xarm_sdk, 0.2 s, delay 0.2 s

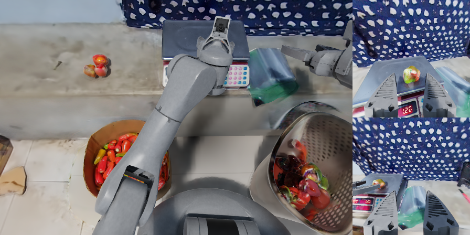R 719 -221 685, 85 11 -52, 12 -99 -2, 101. L 802 30 623, 85 -14 -51, -17 -99 -1, 102. Base. Camera 237 140 1117, 46 3 -89, 6 -100 0
right.set_servo_cartesian([719.3, -220.8, 684.7, -177.7, -58.4, 4.6])
right.set_gripper_position(713)
left.set_servo_cartesian([801.8, 29.8, 623.1, -179.3, -59.0, -10.3])
left.set_gripper_position(723)
base.move(0.0, 0.0, 0.0)

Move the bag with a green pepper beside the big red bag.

right.set_servo_cartesian([719.3, -221.0, 684.6, -177.7, -58.4, 4.7])
right.set_gripper_position(724)
left.set_servo_cartesian([830.0, 22.2, 589.0, -179.8, -49.3, -10.7])
left.set_gripper_position(727)
